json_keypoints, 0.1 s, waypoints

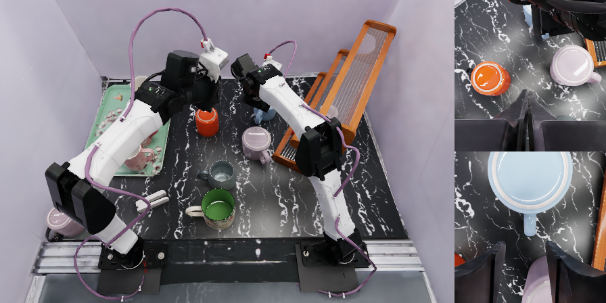R 491 -97 134, 57 -29 -77, -47 -88 -1, 46. L 389 49 280, 65 -54 -53, -63 -77 2, 0. Camera -126 17 852, 51 0 -86, -1 -100 -1
{"right": {"points": [422.9, -61.7, 226.3, 506.3, -68.0, 134.1, 475.2, -126.0, 133.5]}, "left": {"points": [310.8, 114.6, 344.3, 382.5, 41.7, 280.6, 395.1, 57.2, 280.3]}}

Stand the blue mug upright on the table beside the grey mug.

{"right": {"points": [423.3, -62.4, 220.3, 505.3, -71.3, 126.9, 473.0, -129.9, 128.1]}, "left": {"points": [309.3, 115.7, 346.5, 381.6, 42.8, 283.7, 394.3, 58.3, 283.5]}}
